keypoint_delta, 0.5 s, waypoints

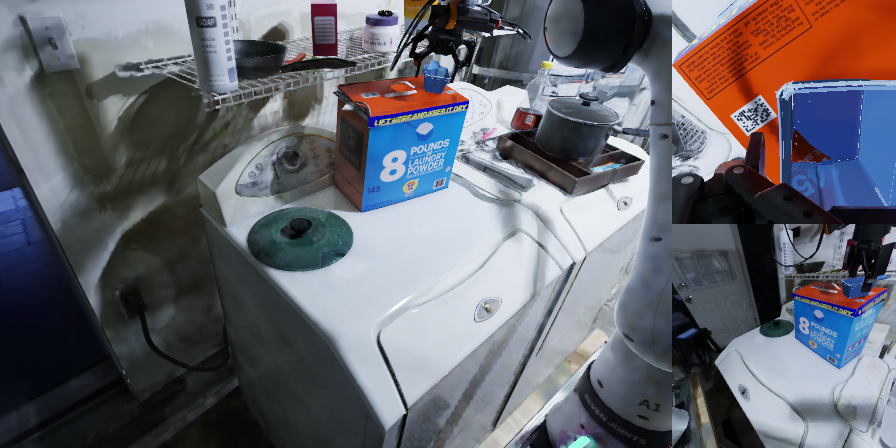R 248 273 1007, -9 99 12, -99 -11 12, 84. Camera 563, 1 58 81, 100 -2 0

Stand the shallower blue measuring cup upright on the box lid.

R508443488506500496497500499
